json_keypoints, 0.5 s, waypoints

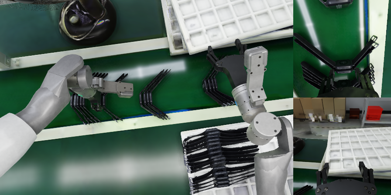R 573 -242 219, 97 11 -23, 12 -99 1, 72. L 508 163 49, -1 -1 -100, -100 9 0, 49. Camera 295 -39 863, 24 5 -97, -11 -99 -8
{"right": {"points": [457.2, -255.6, 247.0, 567.5, -196.0, 218.6, 578.5, -287.7, 219.4]}, "left": {"points": [509.0, 164.2, 168.9, 473.9, 166.5, 49.1, 542.9, 160.5, 48.7]}}

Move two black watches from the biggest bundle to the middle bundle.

{"left": {"points": [508.9, 164.2, 162.2, 473.9, 166.5, 42.3, 542.8, 160.6, 42.0]}}
